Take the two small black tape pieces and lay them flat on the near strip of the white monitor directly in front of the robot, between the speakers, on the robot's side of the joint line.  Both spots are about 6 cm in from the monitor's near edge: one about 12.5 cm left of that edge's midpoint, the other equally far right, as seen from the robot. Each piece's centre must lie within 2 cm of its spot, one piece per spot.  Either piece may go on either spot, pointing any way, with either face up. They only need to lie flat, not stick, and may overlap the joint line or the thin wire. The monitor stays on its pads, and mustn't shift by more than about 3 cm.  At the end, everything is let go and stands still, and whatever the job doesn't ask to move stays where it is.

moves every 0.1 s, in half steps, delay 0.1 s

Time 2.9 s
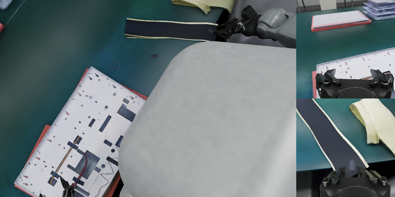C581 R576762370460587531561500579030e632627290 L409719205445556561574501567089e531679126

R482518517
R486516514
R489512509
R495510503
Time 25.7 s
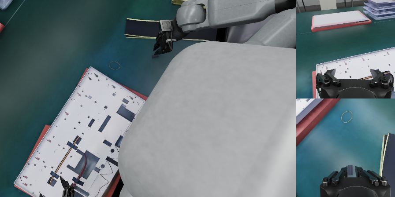C581 R504757341464593492481501598021e609636338 L409719205445556561574501567089e531679126

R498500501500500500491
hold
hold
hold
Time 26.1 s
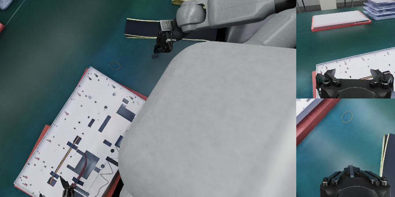C581 R504757341464593492481501598010e609636338 L409719205445556561574501567089e531679126

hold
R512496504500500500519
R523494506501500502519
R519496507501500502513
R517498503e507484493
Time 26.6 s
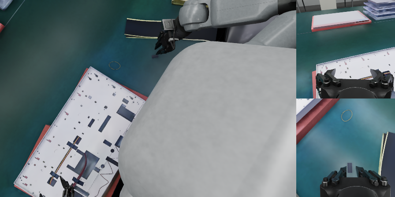C581 R506756341464593492480501598027e611636336 L409719205445556561574501567089e531679126

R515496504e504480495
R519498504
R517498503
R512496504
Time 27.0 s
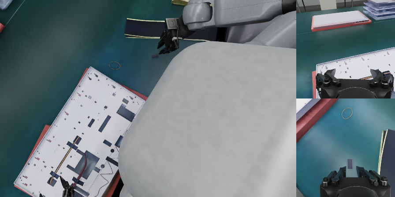C581 R509756342464593492480501598029e612633334 L409719205445556561574501567089e531679126

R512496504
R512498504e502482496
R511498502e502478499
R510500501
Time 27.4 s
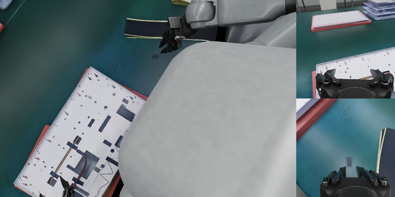C581 R511755343463593492480501598029e613632333 L409719205445556561574501567089e531679126

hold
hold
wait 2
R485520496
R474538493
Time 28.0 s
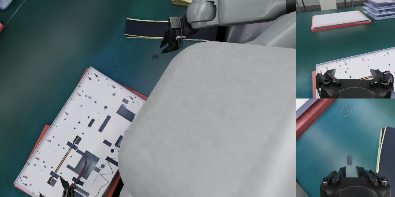C581 R512756343463593493481500598029e613631334 L409719205445556561574501567089e531679126

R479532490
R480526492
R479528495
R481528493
